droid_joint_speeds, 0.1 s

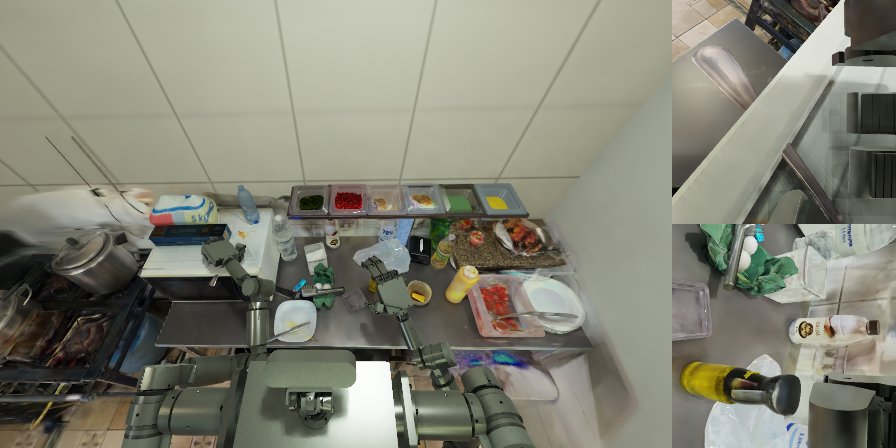R joints -116 92 -134 142 120 9 35, 405 -160 342, 44 45 -78, -90 18 -40, 120, tips -60 -30 152, -99 -164 147, -77 -188 143, -6 -90 63. L joints -107 -113 -94 96 -92 43 -32, 537 462 314, -7 16 -99, 37 92 12, 22, tips -57 92 119, -58 118 115, -34 140 123, -11 105 32. Camera -55 -61 1267, 64 3 -77, 2 -100 -3

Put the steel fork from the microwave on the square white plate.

[0.00, 0.00, 0.00, 0.00, 0.00, 0.00, 0.00, 0.00, 0.000, 0.000, 0.000, 0.000, 0.000, 0.000, 0.000, 0.000, 0.000, 0.000, 0.000, 0.000, 0.01, 0.01, 0.00, -0.01, 0.01, 0.00, -0.04, 0.82, 0.000, 0.000, 0.000, 0.000, 0.000, 0.000, 0.000, 0.000, 0.000, 0.000, 0.000, 0.000]
